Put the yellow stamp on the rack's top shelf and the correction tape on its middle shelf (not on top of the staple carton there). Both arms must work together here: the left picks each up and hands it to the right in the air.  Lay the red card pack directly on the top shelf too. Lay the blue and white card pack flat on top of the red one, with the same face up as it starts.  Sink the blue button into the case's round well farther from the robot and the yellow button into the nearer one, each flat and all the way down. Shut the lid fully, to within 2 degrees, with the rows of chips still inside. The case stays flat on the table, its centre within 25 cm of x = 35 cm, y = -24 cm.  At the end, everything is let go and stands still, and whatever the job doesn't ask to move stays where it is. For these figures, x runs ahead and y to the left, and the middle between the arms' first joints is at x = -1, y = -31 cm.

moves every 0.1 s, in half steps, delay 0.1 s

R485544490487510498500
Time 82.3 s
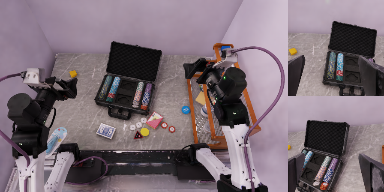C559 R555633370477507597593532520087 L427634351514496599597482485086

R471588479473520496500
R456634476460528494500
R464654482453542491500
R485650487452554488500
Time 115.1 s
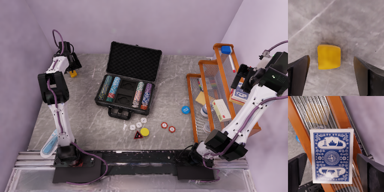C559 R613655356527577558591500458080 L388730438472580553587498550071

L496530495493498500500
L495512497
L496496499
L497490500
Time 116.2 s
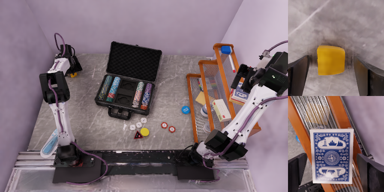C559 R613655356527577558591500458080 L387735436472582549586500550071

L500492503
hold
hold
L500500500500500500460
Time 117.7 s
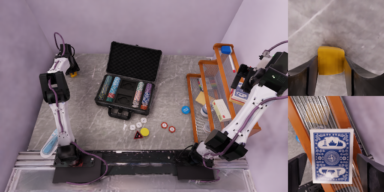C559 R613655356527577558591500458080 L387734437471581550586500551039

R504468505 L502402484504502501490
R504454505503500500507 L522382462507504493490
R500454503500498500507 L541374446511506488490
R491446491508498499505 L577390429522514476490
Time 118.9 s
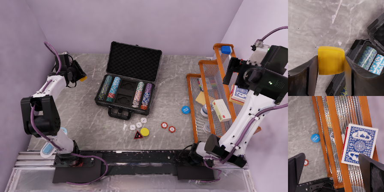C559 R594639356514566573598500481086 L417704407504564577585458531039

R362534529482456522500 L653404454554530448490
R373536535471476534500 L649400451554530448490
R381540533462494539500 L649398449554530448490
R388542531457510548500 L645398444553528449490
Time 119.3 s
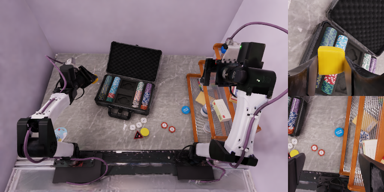C559 R572643360488572569599509508086 L437694397524542588576436510039

R389546529450520553500 L642396441553528449490
R390544520447524558500 L639394439551526448490
R386538520446526560500 L632392439551524448490
R380536521443524563495 L626400442549520449490
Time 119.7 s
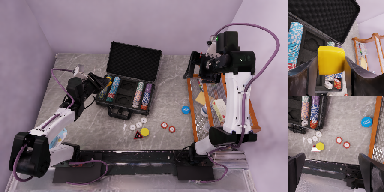C559 R557651367475582551595531496086 L459684386543515589560422484039

R375532522441522563495 L624406443547518450490
R373534520435520564494 L619404447547514450490
R370538518431520564500 L613402448546512452490
R370536518432518565500 L598406476539506459490
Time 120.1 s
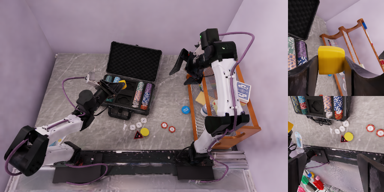C559 R541659372457585531582551473081 L480676376555489583541417463039

R368532520435520564500 L584408503534500465490
R369528522437520565500 L549426517525496476490
R367524529439520565500 L529428518519496479490
R368514531443520567500 L511442505515498486490
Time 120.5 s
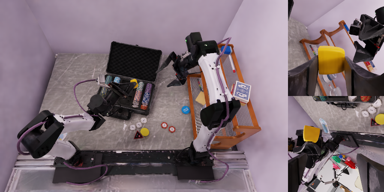C559 R525666375438578511563558448080 L492670374554474580530417453039

R366506533446518570500 L510456503511500491490
R402492524462512554500 L514466500509502494490
R436482514477506540500 L517468500509504494490
R467478506490502525500 L516472499508504496490
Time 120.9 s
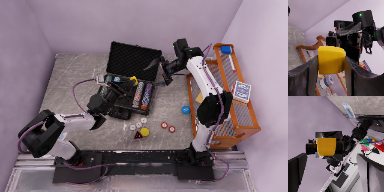C559 R509670380422562503542556429080 L491666375551470580528417451039

R481484496493498517500 L512488501
R485492490492496511500 L507504500
R488492486493496510500 L506508499
R489496487494496508500 L503508500
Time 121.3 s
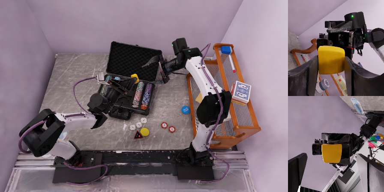C559 R507668382417556503537558427080 L493663375551466579525418449039

R493498490497496505500 L503506500
R494496491 L503506500
R496496495 L501504498
hold
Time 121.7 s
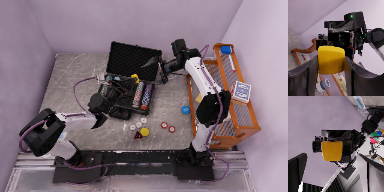C559 R506668380416554500536557426080 L493663375551466579526418449039

hold
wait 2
R484500491501500498492
R469500485501500498492
R467500484501500498494
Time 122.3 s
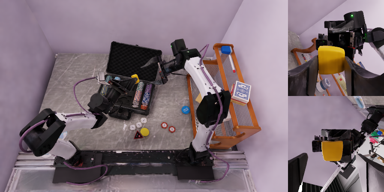C559 R505668380416554500537557426075 L493663375551466579526418449039

R468498487
R477494494504506498500
R480496498505508496500
R486498500505508496500
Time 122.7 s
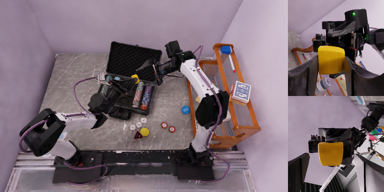C559 R499668377415553497538556427072 L493664375552467579526418449039

R486498502505506496494
R489500505505506496494
R487502505503506495500
R486502502503506495500
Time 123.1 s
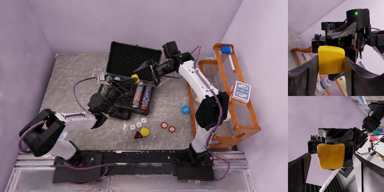C559 R496668376415553498538557427067 L493663375551467579526418449039

R486504502503506495500
R494504505503506495500
R500502507503506495500
R504500508505506496500
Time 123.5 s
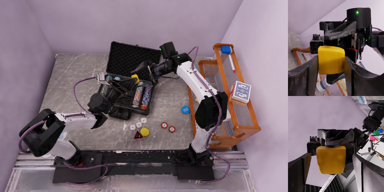C559 R494668375415553497538556427067 L493663375551467579526418449039

R504500508505506496500
R504500508505506496500
R504500508503506495500
R504500505503506495500
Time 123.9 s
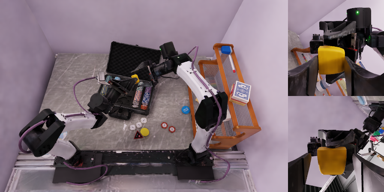C559 R494668375416553498538557427067 L493663375551467579526418449039

R502500504
hold
hold
hold
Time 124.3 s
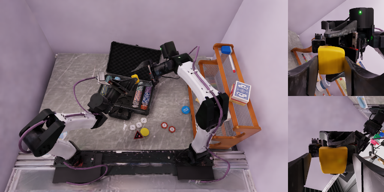C559 R494668376416555501537557427067 L493663375551467579526418449039

R500502500499498502462
R500502500499498502462
R498502499499498502472
R500500500499500502487 L503504500
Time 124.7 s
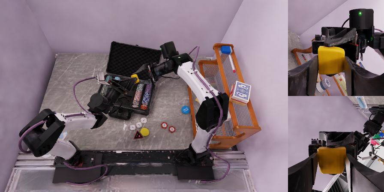C559 R494668376417555501537557426042 L493663375551466579526418449039

R500500500500500503487 L503504500
R500500500500498503487 L503504500
hold
hold
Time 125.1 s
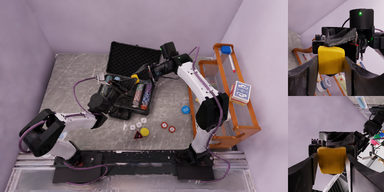C559 R494669376417555501537557426042 L493663375551467579526418449039

hold
hold
L503500500500502500528
L503500500500502500528
L501500498500502500524
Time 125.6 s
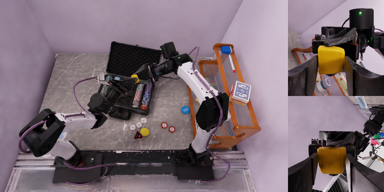C559 R494668376416555501537557426042 L493663375552467579526418449053

hold
L498500503
L497500505
L497500505
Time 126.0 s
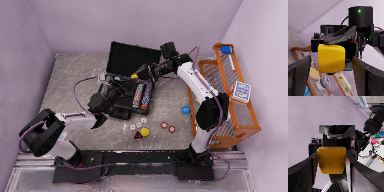C559 R494668375416554500537557427042 L493663375553467578526419448066

L497500505
L497500505
L497500505
L498500503
L498500503
L498500503
L498500503
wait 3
R524502517 L472500485
R549504535 L445500471
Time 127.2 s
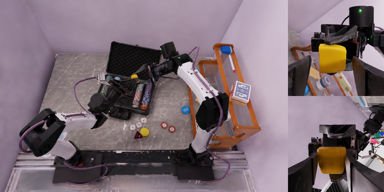C559 R494668375416554500537558427042 L494664375553467578526418448066

R574502540505500493490 L421504456
R594502537508498486490 L414502449499500502500
R601494513521492471490 L417524441484506516495
R603488492530484458490 L420556436466510530495
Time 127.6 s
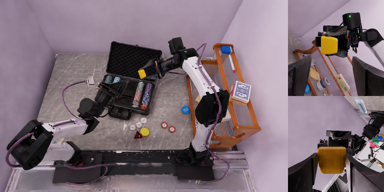C559 R504667384417556505537560429042 L481661369549464580525419448066

R610492483539482444490 L415576430453512543489
R617498480542482437490 L418598429439516552493
R624502477544484431490 L424640431422518562488
R628500478546484427490 L423660429409520566493
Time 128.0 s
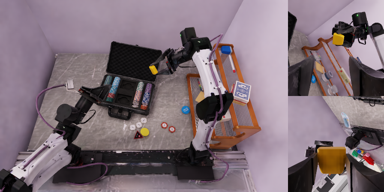C559 R518660385429568515553567448042 L463659360550474582535419453054

R632498480549486427490 L412660413405522565488
R635494483551488428490 L403654395405524562493
R635488485549488427490 L403646380405528558488
R637474487554486428490 L408638367407532552493
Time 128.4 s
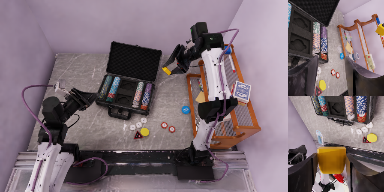C559 R534659384449581529575558468042 L446674356547517587559421484041

R634470487555484426490 L411628359410536547488
R636478488552486427490 L415616354416538543492
R638480492551488428490 L417600351421538542488
R640478503554488430490 L419586352428538542493
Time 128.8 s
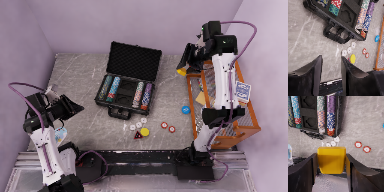C559 R553655381473584547593536489042 L425692343537564568577438517027

R642476514552490437490 L416580355430538544489
R644474521550494440490 L419578362431536542493
R649476522540498450490 L418576371431534542489
R651480521531504456490 L410572378433528543493
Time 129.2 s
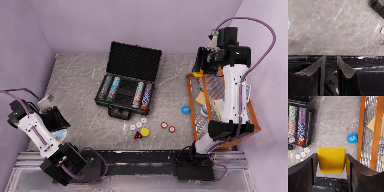C559 R572653380490577563599514498042 L410705326526588540589462525014

R660490523518510468490 L407570385434524541492
R665500523506512477490 L405574391435520540500
R654506518500510486490 L423578411445516532494
R641512516499508492490 L438582429457514526500
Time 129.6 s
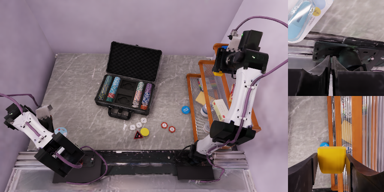C559 R598652383505574567599503489042 L396715313509599511596488526000

R606518499497502493490 L459582454473510520500
R581514489 L472580473485508514500
R544504490501494496490 L485554487493506510500
R520500497502494497490 L493530493497506505500
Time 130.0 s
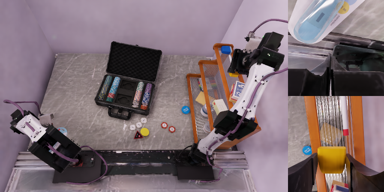C559 R613655382508575566599501487042 L391727309501600502597499524000

R504500501 L497510493
L507506490497504498500
L515504486493504495500
L517504483493502493500
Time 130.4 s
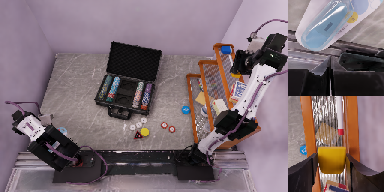C559 R613655382507575566599501489042 L388728310497600503597502524000

L519504484493502493500
L515502486495502494500
L514502490496502495500
L510500493
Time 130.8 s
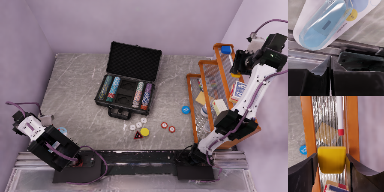C559 R613655382507575566599501489042 L389729309499600502597501523000

L505500496
hold
hold
R502494501
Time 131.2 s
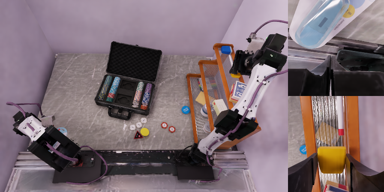C559 R613656382506575566599501489042 L390729308500600501598500522000

R500494500
R500496500
R501496498
R501506496
R499514494
R497520493
